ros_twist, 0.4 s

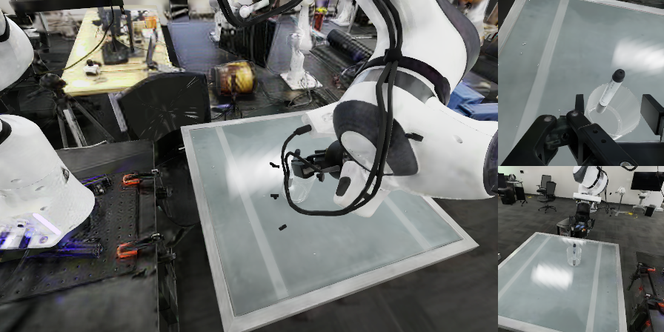R 557 -86 170, -7 74 -67, 98 17 9, 60. Camera 290 -429 548, 25 66 -71, 96 -29 7

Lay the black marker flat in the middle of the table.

twist: {linear: {x: 0.001, y: 0.006, z: -0.041}, angular: {x: 0.11, y: 0.10, z: -0.18}}
gripper: {position: 0.061}
